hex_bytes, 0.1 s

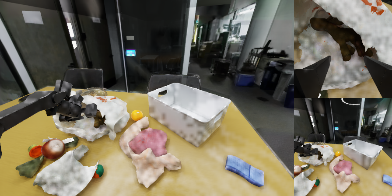R -323 376 522, 22 76 61, 97 -22 -7, 70. Camera 480, -1 46 89, 100 3 0

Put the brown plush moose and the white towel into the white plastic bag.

8027FE7E4800800800312
